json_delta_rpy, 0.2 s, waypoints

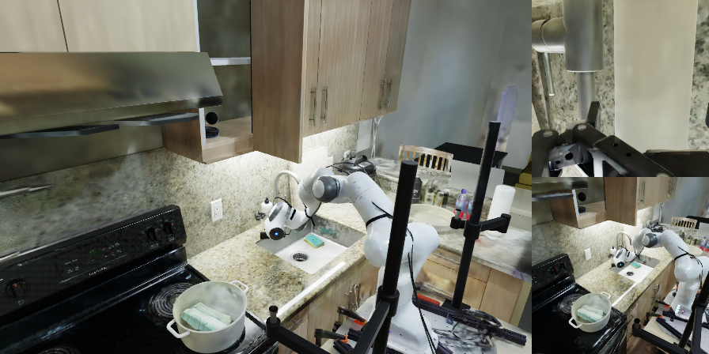R 849 -256 127, 78 -60 -16, 61 79 0, 88. Camera -334 938 977, 66 -66 -36, -71 -71 0

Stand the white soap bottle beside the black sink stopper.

{"arm": {"position": {"x": 5.0, "y": -6.1, "z": -8.5}, "rotation": {"roll": 0.1, "pitch": 0.8, "yaw": -0.1}, "grip": 0.54}}
